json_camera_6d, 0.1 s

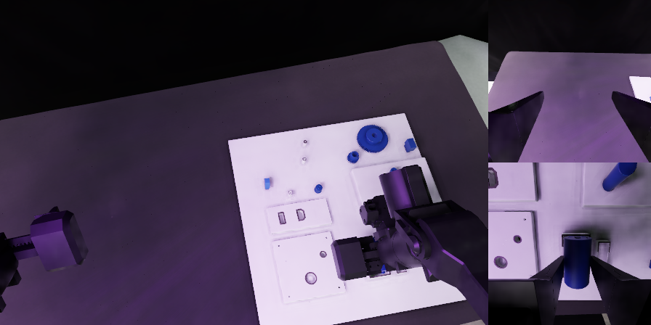R 232 160 697, -2 30 96, 99 -15 7, 29. L -282 75 503, -13 -38 91, 98 -21 5, 86. Camera 754, -1 -41 -91
{"right": {"position": [0.232, 0.160, 0.697], "rotation": [-0.167, -0.943, 0.288, 0.986, -0.154, 0.066], "gripper": 0.029}, "left": {"position": [-0.282, 0.075, 0.503], "rotation": [-0.169, -0.900, -0.401, 0.977, -0.207, 0.053], "gripper": 0.086}}

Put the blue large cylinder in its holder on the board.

{"right": {"position": [0.233, 0.163, 0.700], "rotation": [-0.171, -0.942, 0.288, 0.985, -0.158, 0.070], "gripper": 0.000}, "left": {"position": [-0.282, 0.075, 0.503], "rotation": [-0.169, -0.900, -0.402, 0.977, -0.207, 0.053], "gripper": 0.086}}
